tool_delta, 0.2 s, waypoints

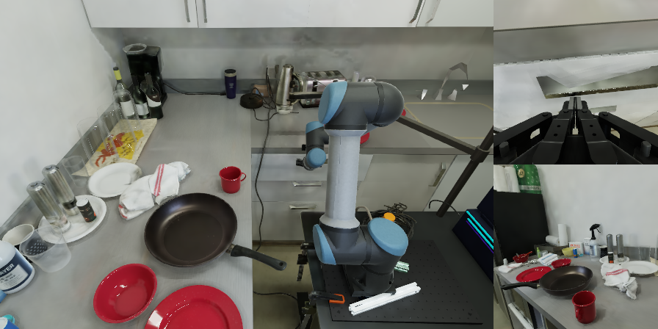R 307 875 1087, 8 71 70, 99 0 -11, 1. Camera 801, 0 62 78, 100 0 0

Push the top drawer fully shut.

R503499503500500500499
